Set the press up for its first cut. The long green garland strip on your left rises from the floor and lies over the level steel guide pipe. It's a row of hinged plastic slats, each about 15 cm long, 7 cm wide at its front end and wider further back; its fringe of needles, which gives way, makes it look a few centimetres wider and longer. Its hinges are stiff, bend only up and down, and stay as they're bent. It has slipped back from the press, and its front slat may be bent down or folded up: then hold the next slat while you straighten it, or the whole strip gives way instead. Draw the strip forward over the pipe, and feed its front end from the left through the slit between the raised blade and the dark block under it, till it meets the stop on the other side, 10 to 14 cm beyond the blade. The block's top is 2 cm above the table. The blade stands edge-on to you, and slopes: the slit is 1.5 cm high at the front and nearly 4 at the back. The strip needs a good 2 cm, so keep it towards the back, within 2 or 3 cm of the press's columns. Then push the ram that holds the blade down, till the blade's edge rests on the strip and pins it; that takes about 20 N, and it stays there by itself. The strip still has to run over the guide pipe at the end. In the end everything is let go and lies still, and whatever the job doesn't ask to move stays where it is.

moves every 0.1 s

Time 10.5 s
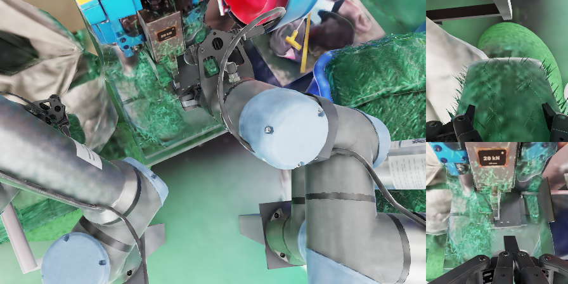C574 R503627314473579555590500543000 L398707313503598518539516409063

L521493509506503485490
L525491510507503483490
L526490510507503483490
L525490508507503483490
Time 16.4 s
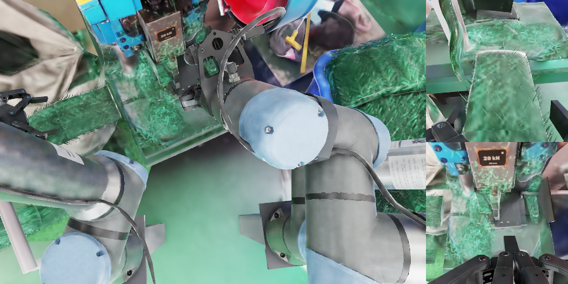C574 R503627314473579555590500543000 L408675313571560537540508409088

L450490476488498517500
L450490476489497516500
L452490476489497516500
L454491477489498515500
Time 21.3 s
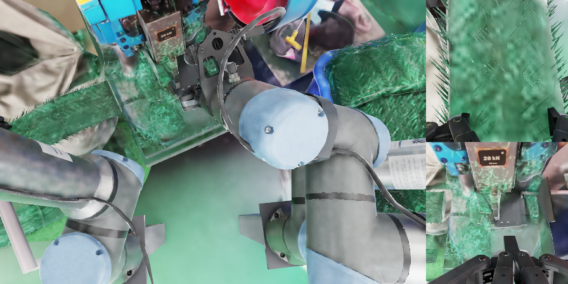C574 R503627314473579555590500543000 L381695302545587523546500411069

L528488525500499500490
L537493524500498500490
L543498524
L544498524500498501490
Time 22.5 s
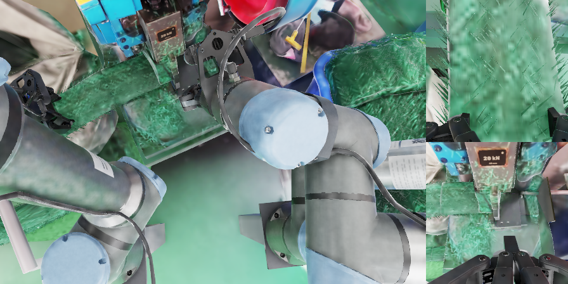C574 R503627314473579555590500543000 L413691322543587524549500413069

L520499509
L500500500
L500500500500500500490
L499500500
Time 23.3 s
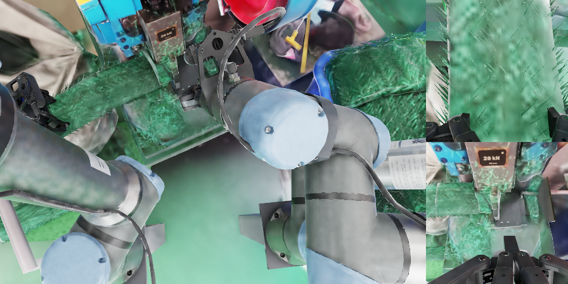C574 R503627314473579555590500543000 L410691320543587524549500413069

hold
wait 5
L501503501
L503506503
L506508504
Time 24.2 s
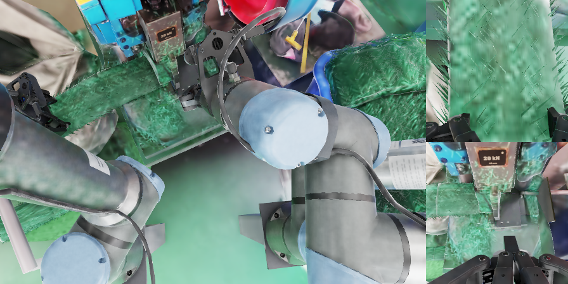C574 R503627314473579555590500543000 L411692320542587524549500413068

L507508504501500499490
L509506504
L510504505
L512502505
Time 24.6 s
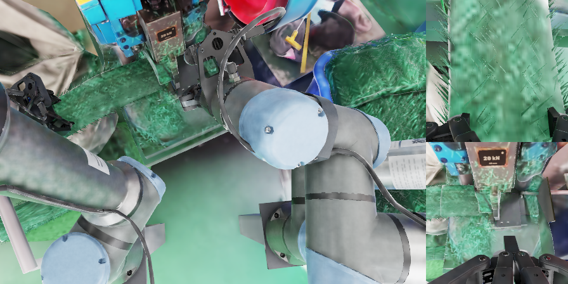C574 R503627314473579555590500543000 L412694321542587524549500413069

L513501505
L511501504
L511500504
L510500504
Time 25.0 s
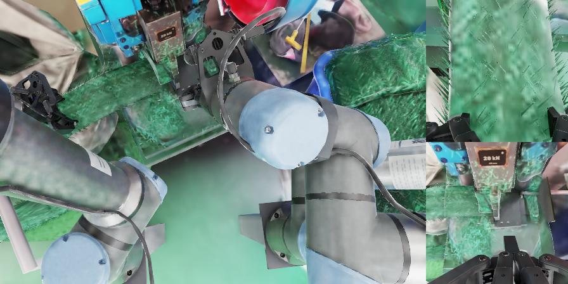C574 R503627314473579555590500543000 L415694323542587524549500413069

L511500503
L510500503
L509500503
L509500503
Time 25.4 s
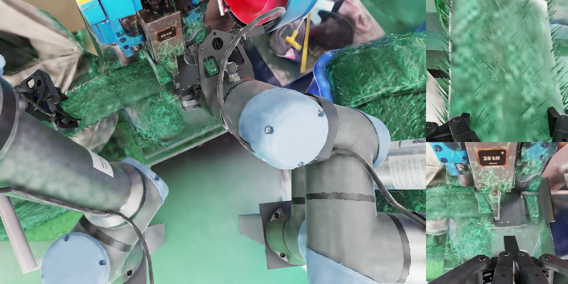C574 R503627314473579555590500543000 L416694323542587524549500413069

L509500503
L509500503
L509500503
L508500502
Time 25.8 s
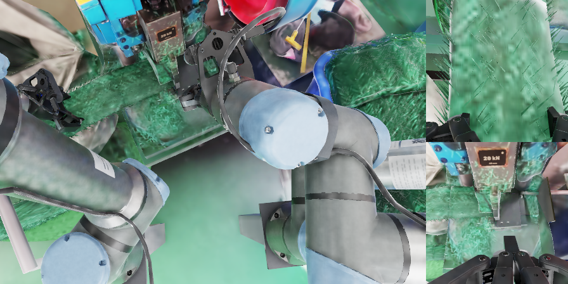C574 R503627314473579555590500543000 L418694324542587524549500413069

L507500502
L507500502
L507500502
L506500502
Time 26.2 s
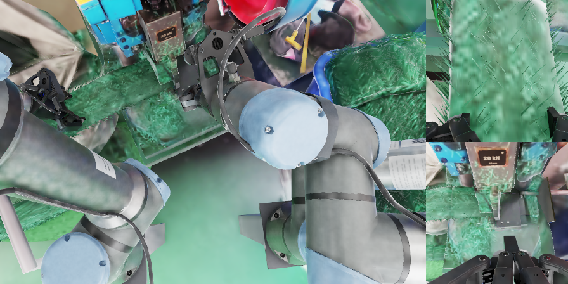C574 R503627314473579555590500543000 L419694325542587524549500413069

L506500502
L506500502
L507500502
L507500502
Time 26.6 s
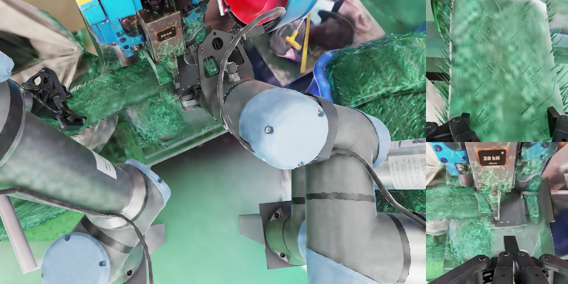C574 R503627314473579555590500543000 L420694325542587524549500413069

L507500502
L507500502
L507500502
L506500501
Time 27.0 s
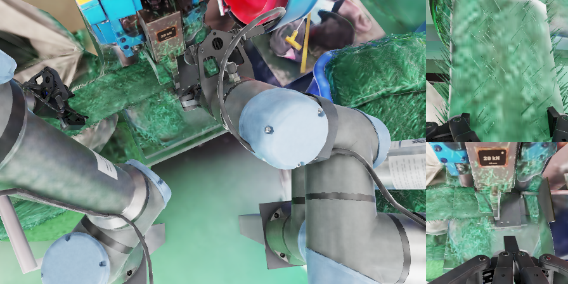C574 R503627314473579555590500543000 L421694325542587524549500413069

L505500501
L504500500
L504500500
L503500500
L503500501
L503500501
L503500501
L503500501
L504499501
L504498501
L505497502
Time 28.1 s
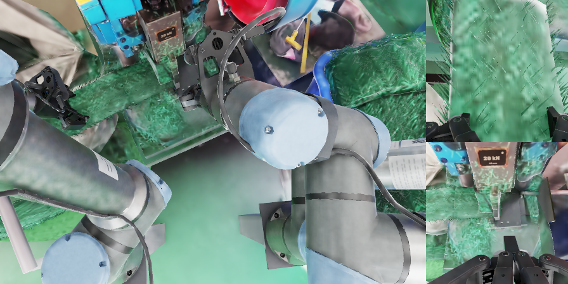C574 R503627314473579555590500543000 L421694326542587524549500413068

L505496502
L505496503
L504496503
L504497502
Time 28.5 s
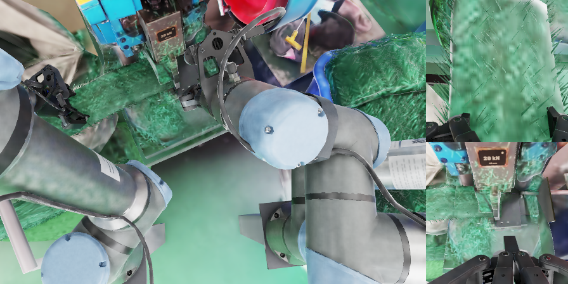C574 R503627314473579555590500543000 L422693326543587524549500413068

L504497502
L503498502
L503499502
L503499502
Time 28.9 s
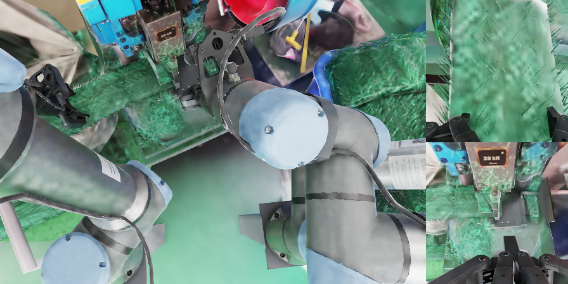C574 R503627314473579555590500543000 L422693326542587524549500413068

L503500501
L503500501
L503500501
L503500501
L503500501
L504499502
L505498502
L508497503
L509497504
L511497505
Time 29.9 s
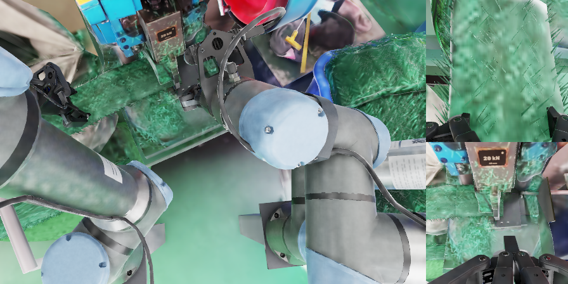C574 R503627314473579555590500543000 L423692327542587524549500413068

L511497504
L512497504
L512498504
L513499505
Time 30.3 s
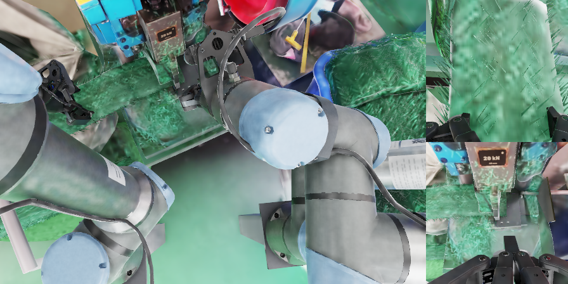C574 R503627314473579555590500543000 L425691328542587524549500413068

L514499505501500497490
L515500506502500496490
L516501506502500496490
L517502506502500496490
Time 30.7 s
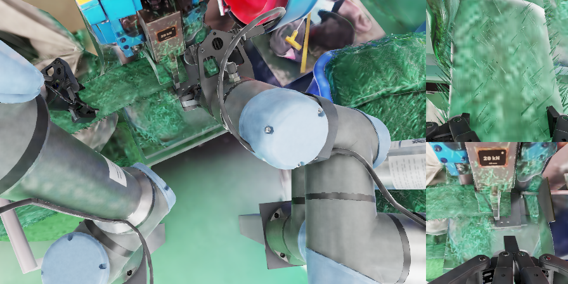C574 R503627314473579555590500543000 L429691330544586526550501413069

L517501506502500496490
L516502505502500495490
L517501506502501495490
L516502505502500495490
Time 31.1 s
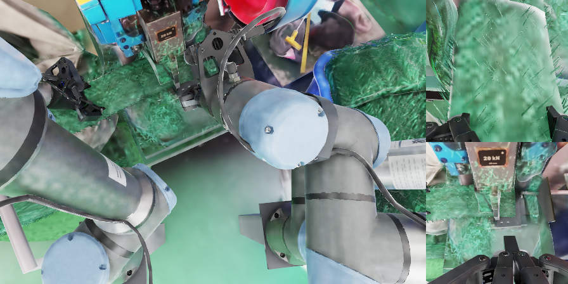C574 R503627314473579555590500543000 L433692332548584527549500413068

L518501506502500496490
L516502506502500496490
L517501506502501496490
L514501505502500496490
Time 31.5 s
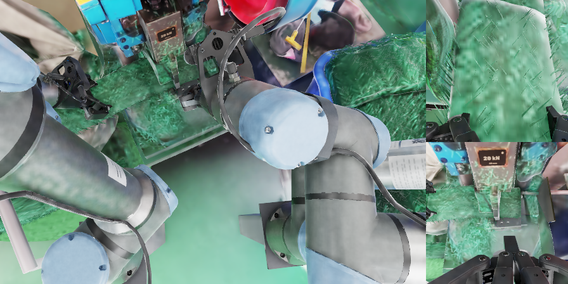C574 R503627314473579555590500543000 L438692334551581529549501413068

L513500505502500496490
L512500504502500496490
L513500504502500496490
L513500504501500497490
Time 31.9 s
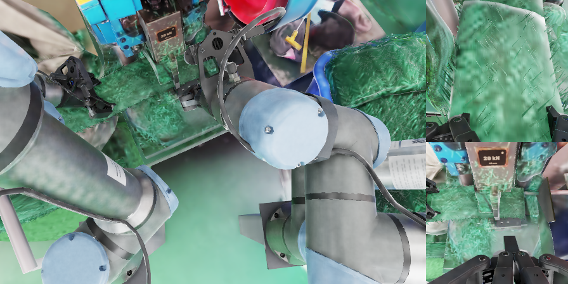C574 R503627314473579555590500543000 L440692335553579531550501413068

L513500504501500497490
L513500504501500496490
L512499504502500496490
L512500504502500496490
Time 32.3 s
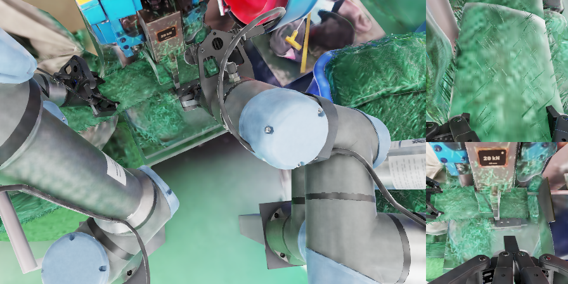C574 R503627314473579555590500543000 L443692337555577532550501413068

L513499504502500497490
L513500504501500497490
L514499503501500496490
L512500503501500496490
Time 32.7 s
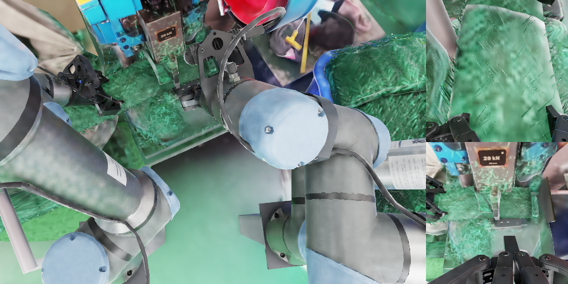C574 R503627314473579555590500543000 L446692338557575533550500413068

L512499504502500496490
L512500504502500497490
L513499504502500497490
L513500503501500497490
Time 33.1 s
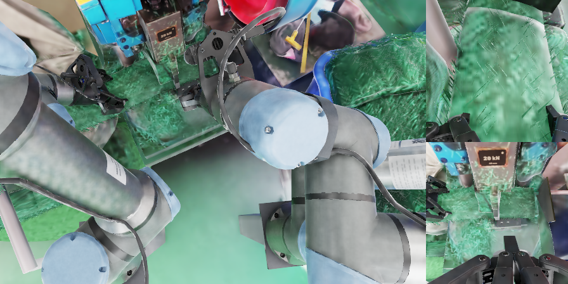C574 R503627314473579555590500543000 L448692339558573535550501413068

L513499503501500496490
L512500503501500496490
L512499504502500496490
L511500504501500497490
